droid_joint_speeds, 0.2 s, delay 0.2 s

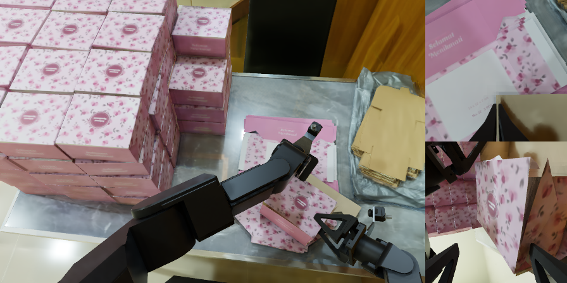R joints 14 21 -3 -96 -91 -4 57, 317 -193 103, 49 78 -38, -19 -33 -92, 74. L joints 40 10 -64 52 35 22 -52, 496 -141 68, 41 -25 -88, -53 -85 0, 2. Camera 132 -3 834, 46 12 -88, 14 -99 -6

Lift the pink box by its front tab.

[-0.15, 0.20, -0.08, 0.52, -0.17, 0.34, 0.28, 0.50, 0.00, 0.00, 0.00, 0.00, 0.00, 0.00, 0.00, 1.00]
